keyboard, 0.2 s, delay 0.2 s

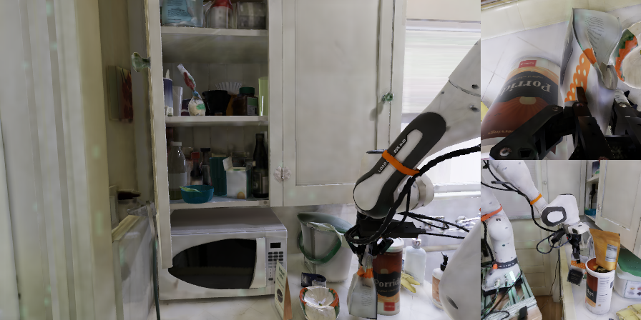R 376 372 721, 3 98 20, -99 0 13, 20. Camera 576, 0 8 100, 100 1 0

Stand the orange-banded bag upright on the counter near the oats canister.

> f8 x20
